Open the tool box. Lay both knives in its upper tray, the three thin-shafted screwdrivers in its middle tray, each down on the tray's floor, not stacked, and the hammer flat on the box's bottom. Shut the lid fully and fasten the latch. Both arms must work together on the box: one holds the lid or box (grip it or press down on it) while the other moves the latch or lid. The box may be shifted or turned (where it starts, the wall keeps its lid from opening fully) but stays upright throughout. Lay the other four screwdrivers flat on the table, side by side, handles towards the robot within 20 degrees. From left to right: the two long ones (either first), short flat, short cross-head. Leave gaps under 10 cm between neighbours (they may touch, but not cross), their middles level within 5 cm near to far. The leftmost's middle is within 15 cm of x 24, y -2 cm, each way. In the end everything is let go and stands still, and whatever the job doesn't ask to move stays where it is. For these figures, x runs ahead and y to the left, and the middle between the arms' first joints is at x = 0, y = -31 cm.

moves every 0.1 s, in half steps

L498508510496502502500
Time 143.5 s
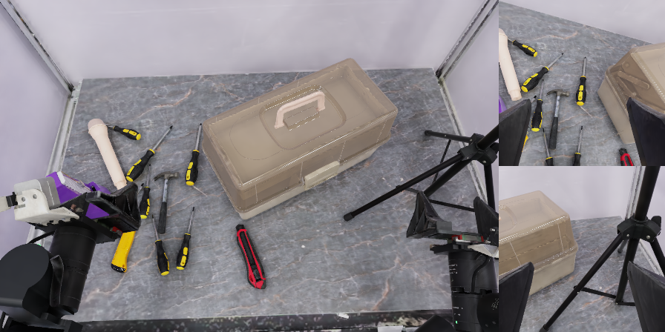C564 R580634301509485598600502491089 L438634307502514599594466503089

L498518519491506504500
L496538542483512510493
L495552560476520514493
L499542554480522514495
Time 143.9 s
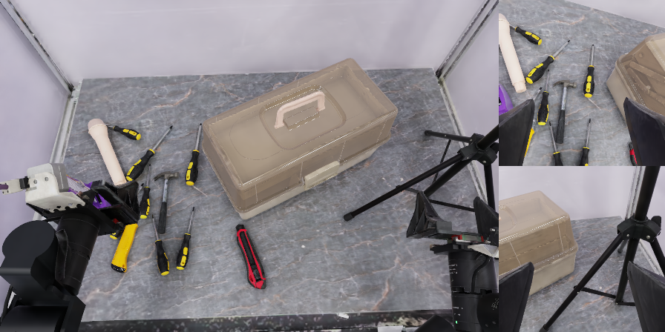C564 R580634301509485598600502491089 L436643312504527596595469505082

L503534558483526515494
L506516559490530516495
L503500558497528517500
L499496567497528517494
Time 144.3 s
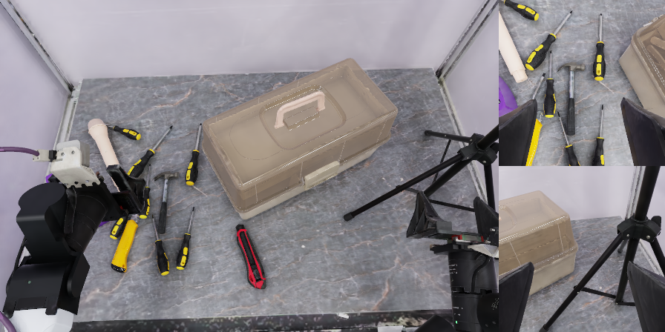C564 R580634301509485598600502491089 L436655320511543589597475500077

L499502572493530519494
L499500567495528518495
L496502571493528519494
L495510569492528520494
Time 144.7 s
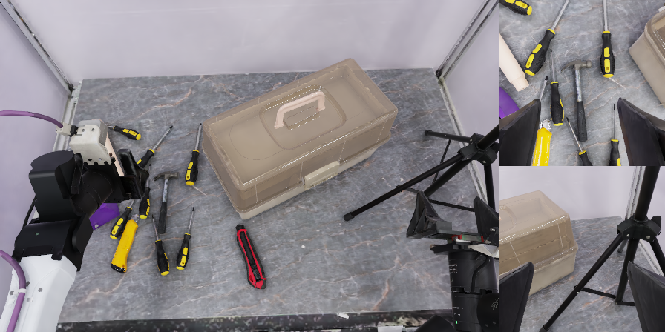C564 R580634301509485598600502491089 L436662330518554582598481491069

L493508565491526518495
L491520564486526518493
L491526564484526517494
L491520560485526516500
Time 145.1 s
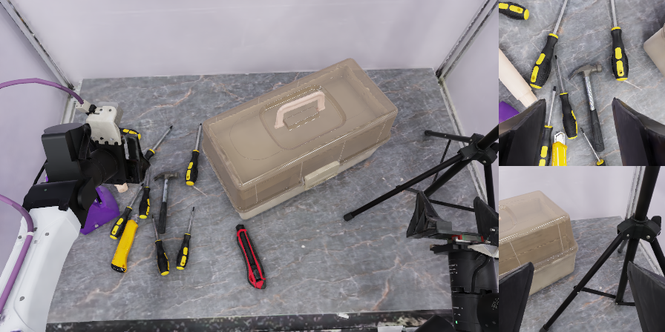C564 R580634301509485598600502491089 L435669340522564574598487483060

L490528562484526517494
L491532560479528517494
L491526555483526515500
L492532557480526514494
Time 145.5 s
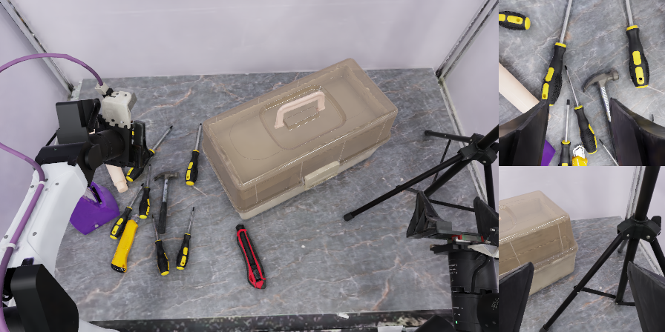C564 R580634301509485598600502491089 L433676350523574563596492474054

L494538552478526515494
L496532551478526515500
L497530546479524512494
L496526533481522511495
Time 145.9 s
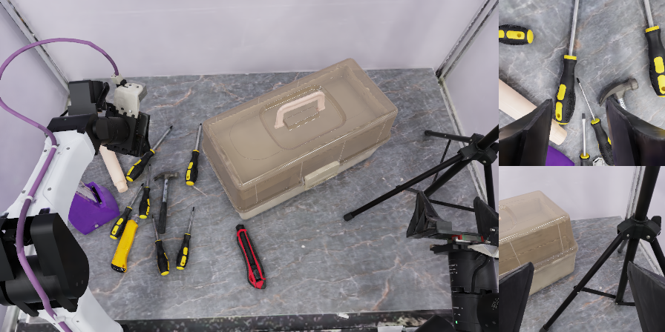C564 R580634301509485598600502491089 L431684358524582552594494466046

L497518526483518510500
L500512522487516511500
L501510515488514508500
L503506512490512507500
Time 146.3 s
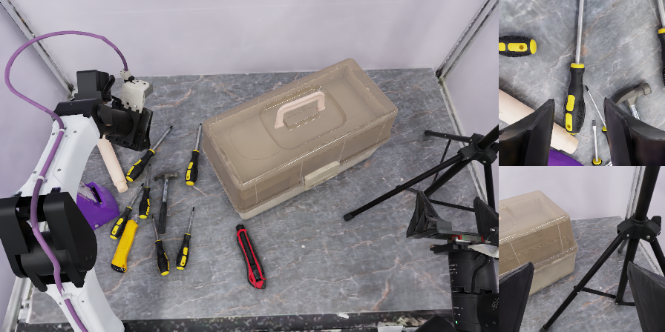C564 R580634301509485598600502491089 L430688362524586545592495461044

L503502510492512506500
L503502510492510506500
L503500510494510505500
L503502512494510505500
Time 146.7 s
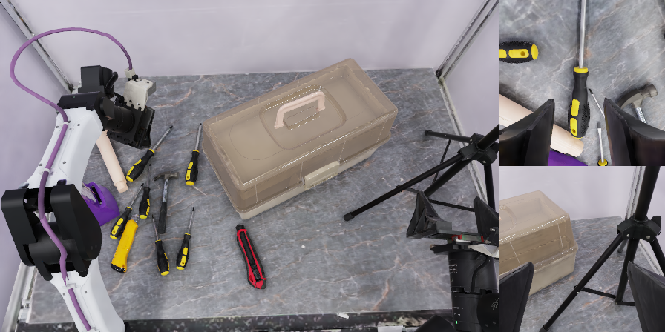C564 R580634301509485598600502491089 L430690364524588541591495459044

L504500509495508504500
L504496505495508504500
L504492500497506504500
L504488500
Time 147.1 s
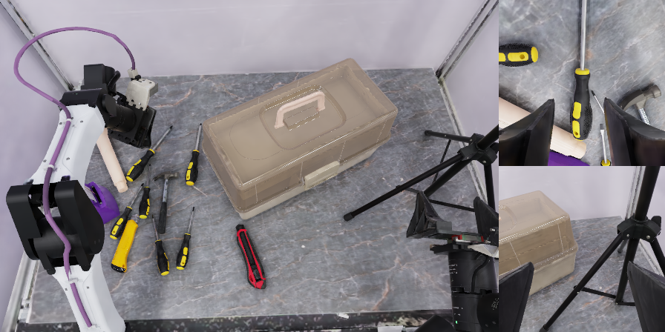C564 R580634301509485598600502491089 L430691365523589539590495457044

L504488503
L504488503
L504490505
L503496501
